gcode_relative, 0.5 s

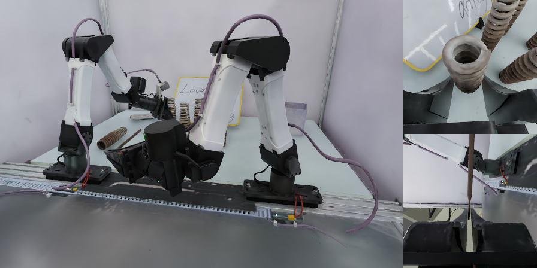R -117 102 153, 61 79 -3, 5 -7 -100, 4. L 427 129 78, 55 -77 -33, -81 -59 4, 48. Camera -598 -197 403, 92 17 -36, 18 -98 0

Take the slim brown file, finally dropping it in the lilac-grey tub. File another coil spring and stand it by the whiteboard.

T1 G91 G1 X0.0 Y0.0 Z0.0 A0.0 B0.0 C0.0 S0.0
T2 G91 G1 X1.6 Y-0.3 Z-8.5 A0.3 B1.1 C0.3 S3.8
